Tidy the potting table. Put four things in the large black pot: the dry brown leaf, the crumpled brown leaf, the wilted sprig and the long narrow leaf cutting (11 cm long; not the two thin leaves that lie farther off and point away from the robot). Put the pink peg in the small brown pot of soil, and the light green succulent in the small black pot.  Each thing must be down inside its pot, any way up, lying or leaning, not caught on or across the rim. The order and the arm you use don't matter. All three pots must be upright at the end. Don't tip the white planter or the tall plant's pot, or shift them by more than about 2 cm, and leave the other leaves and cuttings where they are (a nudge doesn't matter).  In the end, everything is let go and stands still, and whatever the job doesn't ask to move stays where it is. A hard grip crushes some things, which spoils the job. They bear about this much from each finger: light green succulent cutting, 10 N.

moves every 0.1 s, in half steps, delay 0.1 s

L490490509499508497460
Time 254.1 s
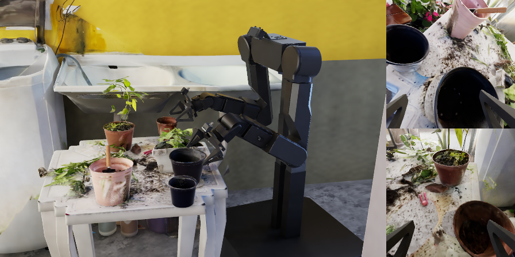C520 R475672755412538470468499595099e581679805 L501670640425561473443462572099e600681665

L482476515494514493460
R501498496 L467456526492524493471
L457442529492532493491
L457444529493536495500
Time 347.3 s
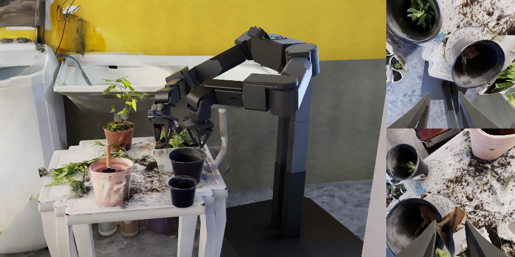C520 R471664653495587451409516539038e486621754 L504656632499599517441486579038e572592600

R605562477513494500500
R589584490513494500500
R555594501513500500500e534554478
R537592503511500500500e531552486
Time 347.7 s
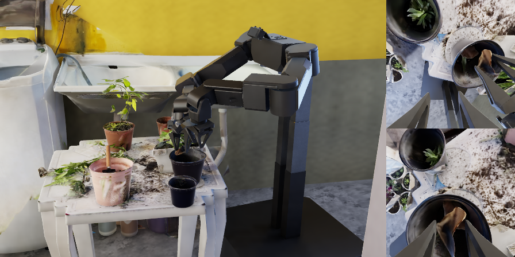C520 R489673648495590457408513538038e491626746 L504656632499599517441486579038e572592600

R524578498507500498500
R508568501506502502500
R497554507506502502500
R499546508506502500500
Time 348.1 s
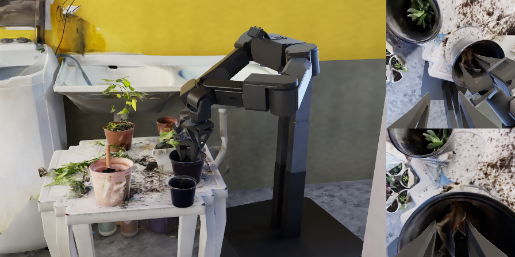C520 R494684647496591458408514538038e495633744 L504656632499599517441486579038e572592600

R500530506506502502514
R500522504504500501510
R500520506504500501507
R497520507
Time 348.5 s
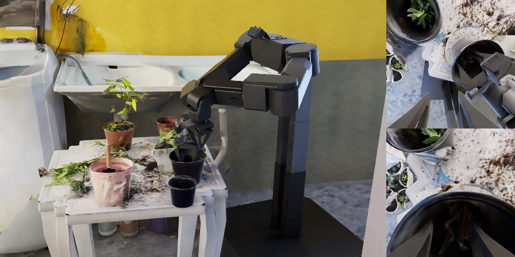C520 R494686647497591459408514538048e496634744 L504656632499599517441486579038e572592600

R499520508
R499520508
R500516506
R499508504
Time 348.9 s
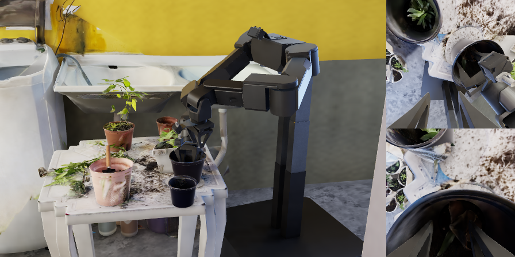C520 R494688647496592460409513538048e496634744 L504656632499599517441486579038e572592600

hold
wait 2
R494482498499498502500
R491462497497494501500
R476430502495488502500
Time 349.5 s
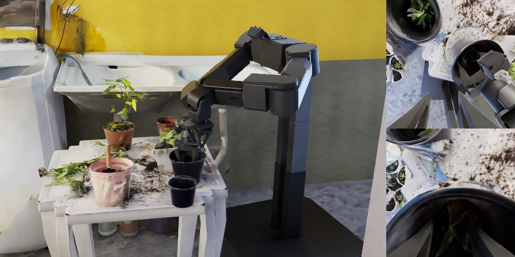C520 R494688648497592461408512537048e495633744 L504656632499599517441486579038e572592600

R459402508492484504500
R454386521490486503500
R443394543492494504500
R455406562493502502500
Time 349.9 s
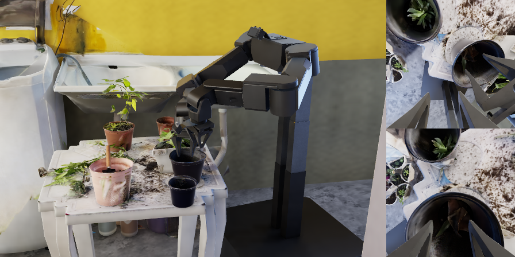C520 R490673649499591459405511528048e491626747 L504656632499599517441486579038e572592600

R474408569494508500500
R496424567494514498500
R505440555494516500500
R512456543494512500500
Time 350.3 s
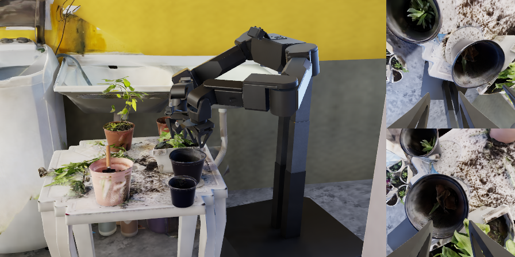C520 R485660661496591459408512537048e485622758 L504656632499599517441486579038e572592600

R507470528496506500500e485476529
R498474527496506500500e483468528
R494478534501508503500
R496478533499506502500
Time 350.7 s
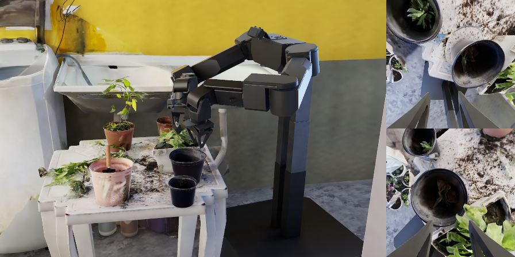C520 R487655666493590457411514543048e484620762 L504656632499599517441486579038e572592600

R503486527500504500500
R500486523e488472521
R495486524497502501500e487466523
R490482526
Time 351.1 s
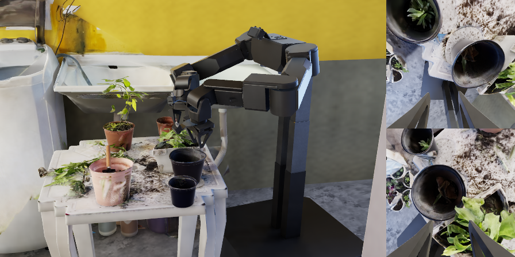C520 R487654669492590457412514546048e482617765 L504656632499599517441486579038e572592600

R492484527
R497488520
R497490514
R496490511
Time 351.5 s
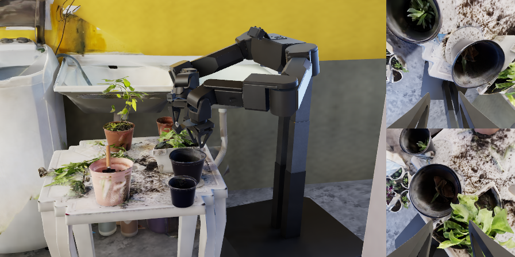C520 R487653671491590457412513546048e481615767 L504656632499599517441486579038e572592600

R496490511e493484512
R496490511
R493490512
R497496507
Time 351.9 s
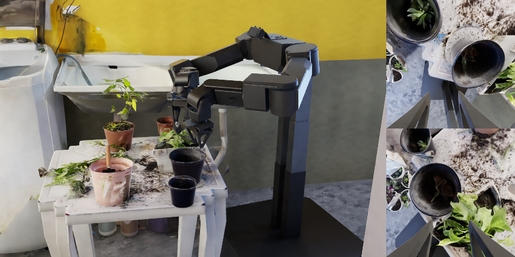C520 R486652672491590457412513546048e481614767 L504656632499599517441486579038e572592600

hold
hold
hold
hold
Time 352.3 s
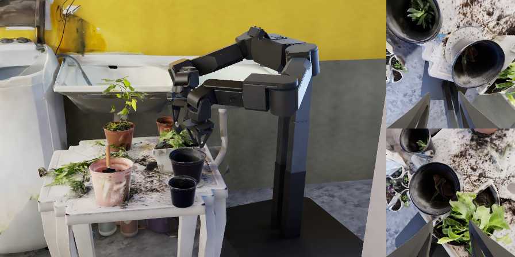C520 R486652672491590457412513546048e481613768 L504656632499599517441486579038e572592600

hold
hold
hold
hold
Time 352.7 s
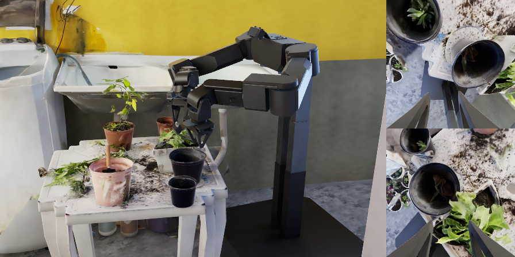C520 R486651672491590457412514546048e481613768 L504656632499599517441486579038e572592600

hold
hold
hold
hold
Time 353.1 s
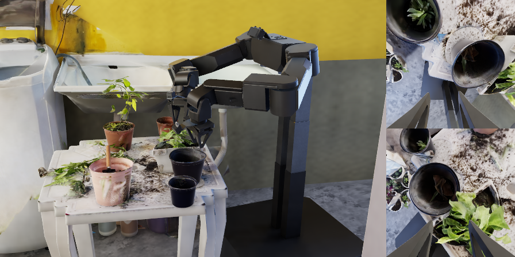C520 R486651672491590457412513546048e481613768 L504656632499599517441486579038e572592600

hold
hold
hold
hold
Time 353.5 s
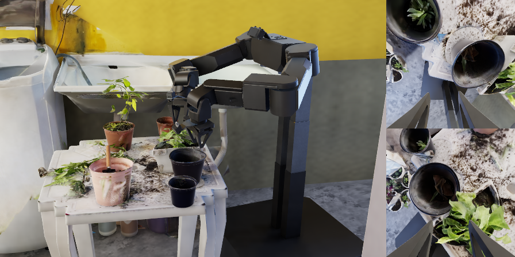C520 R486651673491590457412513546048e481613768 L504656632499599517441486579038e572592600

done
